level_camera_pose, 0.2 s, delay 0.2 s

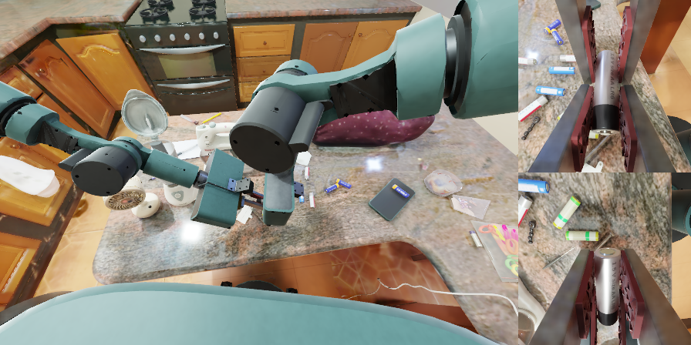R 35 380 168, 0 100 0, -8 0 -100, 13. L 7 387 170, 82 57 -7, -8 0 -100, 14. Base. Head 5 57. Camera 523, 0 84 55, 100 -1 0
R509595292500600500492500400013 L502597293582557493492500400014 B500500500 E500500

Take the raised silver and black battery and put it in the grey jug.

R510595292500600500492500400028 L501596293582558494493500400003
